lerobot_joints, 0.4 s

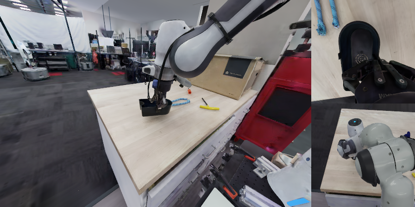R joints 25 10 -1 -131 -7 144 -41, 510 215 76, 11 -4 -99, -93 35 -12, 5. Camera 182 503 341, 68 -56 -47, -60 -80 8
{"j1.pos": 25.3, "j2.pos": 9.9, "j3.pos": -1.3, "j4.pos": -130.6, "j5.pos": -6.8, "j6.pos": 144.4, "j7.pos": -41.1, "grip.pos": 5}

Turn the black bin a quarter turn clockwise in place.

{"j1.pos": 27.9, "j2.pos": 12.2, "j3.pos": -2.8, "j4.pos": -126.6, "j5.pos": -8.0, "j6.pos": 140.9, "j7.pos": -22.3, "grip.pos": 0}
